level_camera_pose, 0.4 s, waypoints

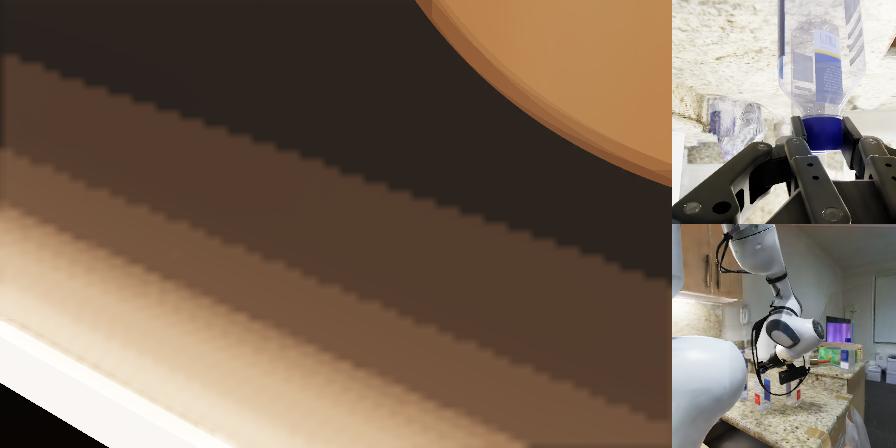R -84 570 798, -55 52 -65, 76 0 -65, 30. Camera 741, 0 63 78, 100 0 0
R479642449445552435576500435030

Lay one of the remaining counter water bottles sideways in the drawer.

R483636444453569445577502436000
